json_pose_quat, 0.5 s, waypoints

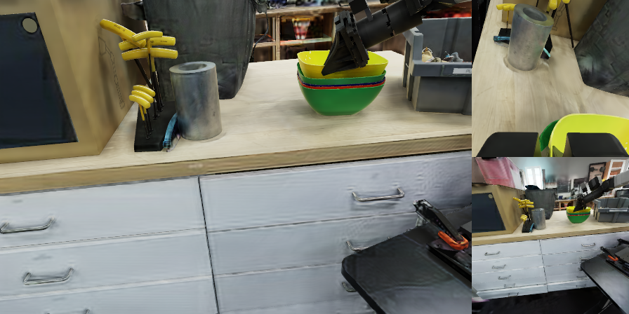R 400 117 123, 62 65 -44, 79 -50 36, 2. Camera -184 577 316, 82 -32 -48, -40 -91 -7
{"arm": {"position": [0.400, 0.117, 0.123], "rotation": [0.107, -0.694, -0.488, -0.519], "gripper": 0.002}}

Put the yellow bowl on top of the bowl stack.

{"arm": {"position": [0.400, 0.118, 0.123], "rotation": [0.107, -0.693, -0.488, -0.519], "gripper": 0.017}}
